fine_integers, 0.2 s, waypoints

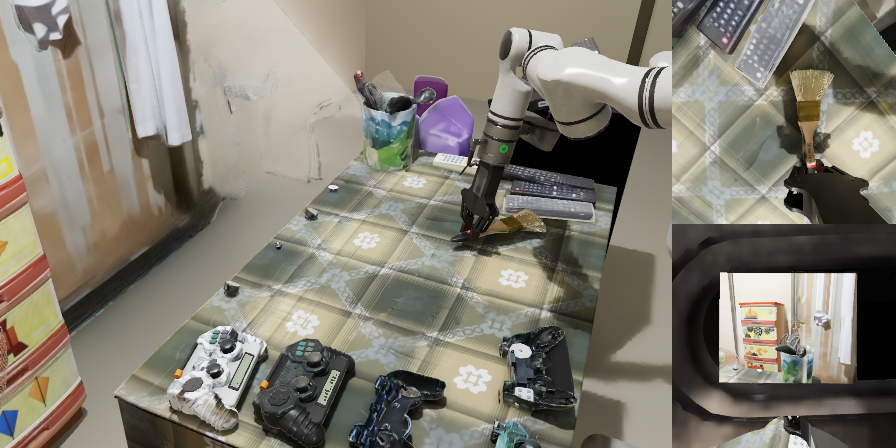R 433 -318 145, 92 27 -27, 28 -96 0, 66. L 373 1 35, 13 14 -98, -74 68 0, 19. Camera 146 961 634, 39 -76 -52, -89 -46 0
43265,-31825,14531,-23596,-3373,-17817,6560,37272,148,3474,-11947,27150,1079,1949

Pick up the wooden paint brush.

43265,-31825,14531,-23596,-3373,-17817,6560,35535,4546,3429,-20019,22221,1959,0
